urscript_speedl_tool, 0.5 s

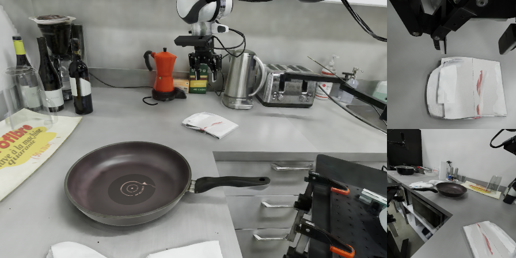R 69 277 974, 15 99 0, 80 -12 -59, 70. Camera 466, 3 46 89, 100 -7 0

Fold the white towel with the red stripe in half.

speedl(in_tool([-0.001, 0.000, 0.003, 0.01, 0.01, 0.01]), a=5)
rq_move(51)
